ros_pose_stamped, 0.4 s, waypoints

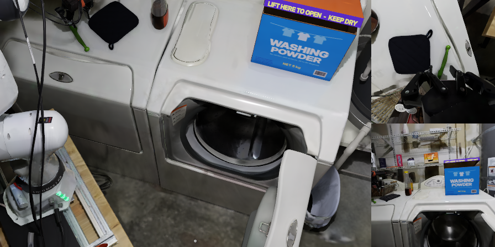R 351 469 80, 1 -1 -100, -99 -17 -1, 55. Camera 110 -576 1113, 27 40 -87, 83 -56 0
pose: {position: {x: 0.3509, y: 0.4687, z: 0.0797}, orientation: {x: 0.765, y: -0.644, z: 0.007, w: 0.001}}
gripper: {position: 0.0550}

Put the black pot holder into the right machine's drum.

pose: {position: {x: 0.3950, y: 0.4224, z: 0.0854}, orientation: {x: 0.903, y: -0.430, z: 0.000, w: 0.002}}
gripper: {position: 0.0547}
